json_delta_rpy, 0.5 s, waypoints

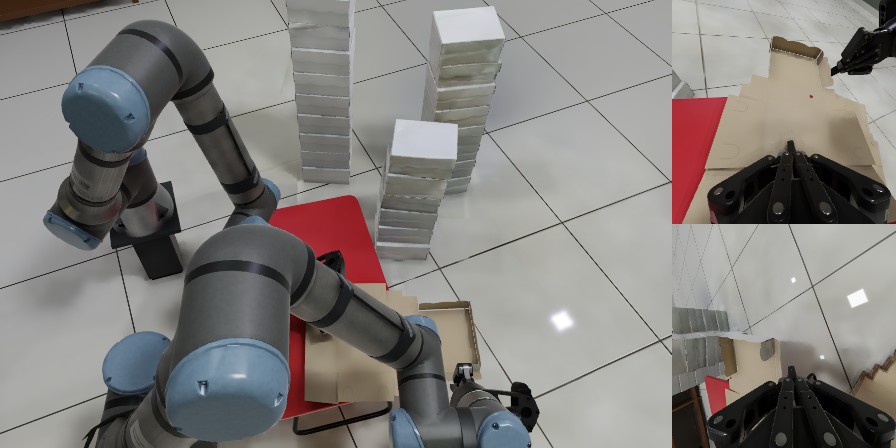R 535 -385 17, 17 54 -82, -24 -79 -57, 1. L 374 -195 17, 49 -37 -79, -28 -92 26, 0. Camera 189 -703 1088, 18 57 -80, 95 -31 0

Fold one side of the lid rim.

{"right": {"position": {"x": -1.2, "y": 23.5, "z": 21.1}, "rotation": {"roll": 0.1, "pitch": -0.1, "yaw": 0.0}, "grip": 0.00}, "left": {"position": {"x": -1.6, "y": 0.5, "z": -2.0}, "rotation": {"roll": 0.2, "pitch": 0.3, "yaw": 0.0}}}
